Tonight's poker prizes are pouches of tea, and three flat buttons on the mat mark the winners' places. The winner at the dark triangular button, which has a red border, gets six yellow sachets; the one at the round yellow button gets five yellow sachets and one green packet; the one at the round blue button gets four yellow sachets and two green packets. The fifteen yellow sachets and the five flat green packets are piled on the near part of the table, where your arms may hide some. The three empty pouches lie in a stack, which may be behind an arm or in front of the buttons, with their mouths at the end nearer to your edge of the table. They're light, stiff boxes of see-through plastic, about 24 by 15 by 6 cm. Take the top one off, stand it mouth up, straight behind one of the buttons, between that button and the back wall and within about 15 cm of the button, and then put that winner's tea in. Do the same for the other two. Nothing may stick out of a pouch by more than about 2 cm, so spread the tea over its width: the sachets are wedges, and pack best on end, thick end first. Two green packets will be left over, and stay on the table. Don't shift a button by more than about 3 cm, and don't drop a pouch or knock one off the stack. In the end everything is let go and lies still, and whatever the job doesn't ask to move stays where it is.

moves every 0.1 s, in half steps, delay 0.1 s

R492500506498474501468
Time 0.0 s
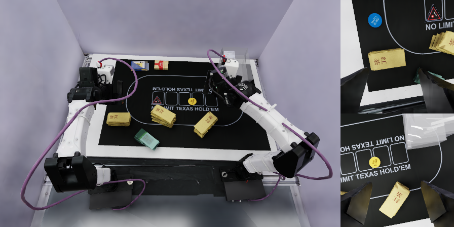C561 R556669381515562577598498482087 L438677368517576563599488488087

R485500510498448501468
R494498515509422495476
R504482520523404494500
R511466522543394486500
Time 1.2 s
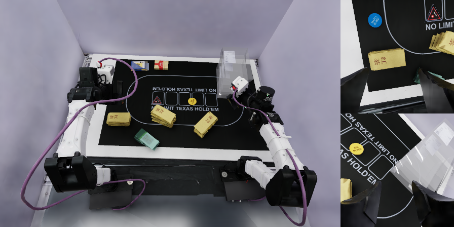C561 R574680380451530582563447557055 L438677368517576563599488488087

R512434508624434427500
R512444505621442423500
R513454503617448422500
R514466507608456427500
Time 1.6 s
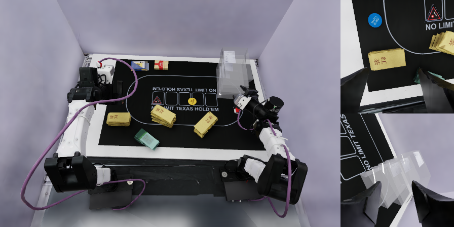C561 R581683380438510578530411535055 L438677368517576563599488488087

R517474512598464430500
R514484527575474446500
R513492541555482460500
R504492549536486475500
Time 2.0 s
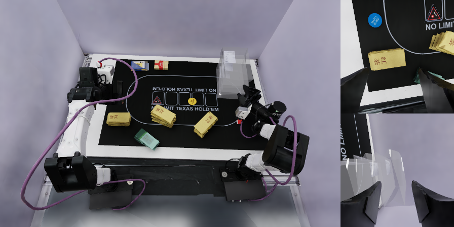C561 R586689384431503572506401510055 L438677368517576563599488488087

R502484558524490485500
R496472542520492489500
R491470523516494492500
R490474510512496493500
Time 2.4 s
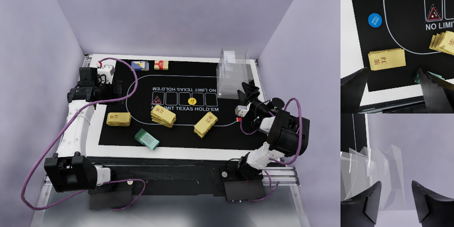C561 R588690391429502570502400504055 L438677368517576563599488488087

R494476508511496494500
R494478508509496495500
R492478506509496495500
R492480506507496496500
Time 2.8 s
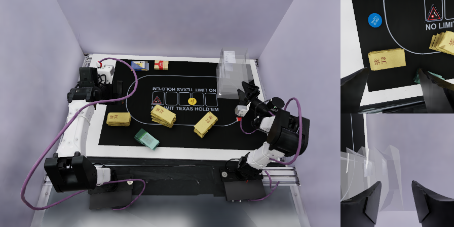C561 R587689391429501570501400502055 L438677368517576563599488488087

R495486504506498498500
R497490503
R500494500
R500496500
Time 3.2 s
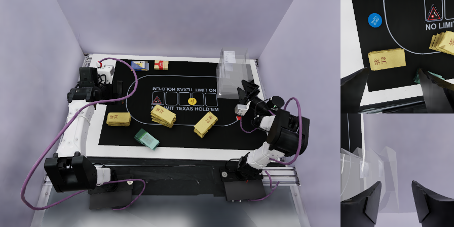C561 R587688392428500570500400500055 L438677368517576563599488488087

hold
hold
hold
hold
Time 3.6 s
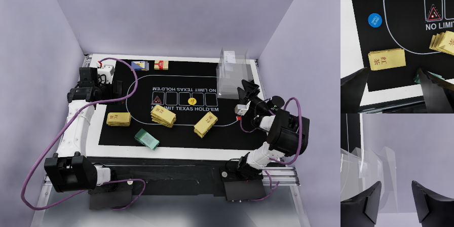C561 R587688392428500570499400499055 L438677368517576563599488488087

hold
R502500509
R504502517
R504502530
R505510540
R504516546494502502500
R507516546493502504500
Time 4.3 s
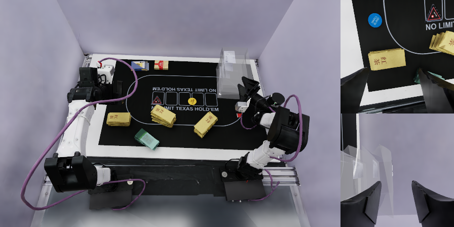C561 R587686397427499568498400497055 L438677368517576563599488488087

R508518545493504504500
R510520544493504504500
R509524536490504503500
R507522531490504503500
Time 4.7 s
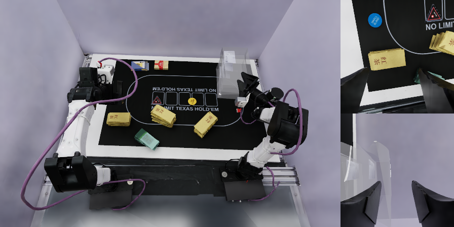C561 R587685403426499567498400495055 L438677368517576563599488488087

R505522519490504503500
R505524512490504503500
R506528508490504503500
R508528506490504503500
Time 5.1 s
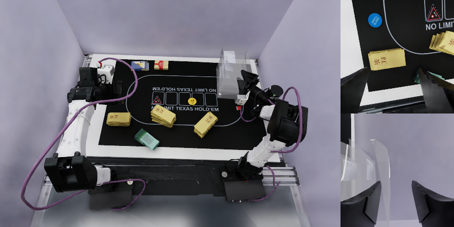C561 R587685405426499567498400495055 L438677368517576563599488488087

R508526506490504503500
R507524505490504503500
R507522505493504504500
R505514503494504502500
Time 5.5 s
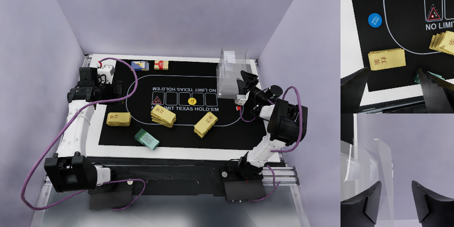C561 R588687405427500568499400499055 L438677368517576563599488488087

R503508503
hold
hold
R499496498
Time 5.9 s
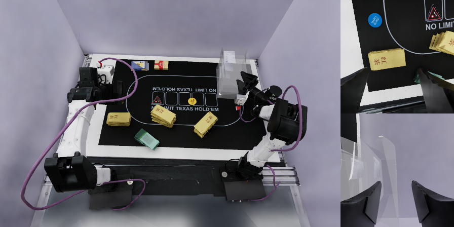C561 R588688406428501569499400500055 L438677368517576563599488488087

R497496497
R497496497
R497496497
R497496497
R497496497
R497496497
R497498497
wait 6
R499498498502500499460
R499498498500500500460
R499500498500500500460
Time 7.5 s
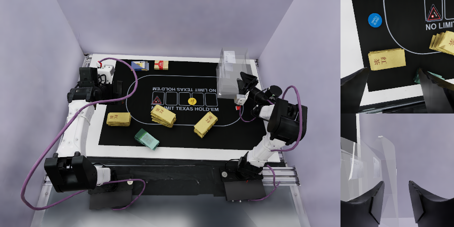C561 R588688406428501569499400500017 L438677368517576563599488488087

R499500498500500500483
R500502500500500500490
hold
hold
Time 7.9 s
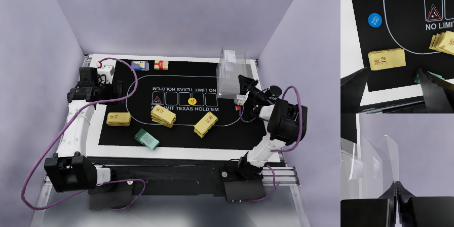C561 R588688405428501569499400500002 L438677368517576563599488488087

hold
R500488500494500502500
R500478500488500505500
R504450502484502506500
R509426508481506508500
R506394511476518515500
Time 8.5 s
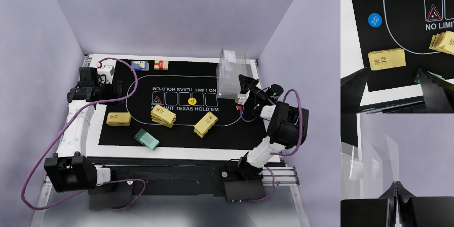C561 R587683404428502569501400504002 L438677368517576563599488488087

R502380509467532522500
R481388495453546534500
R466400484443556541500
R458420478440560547500
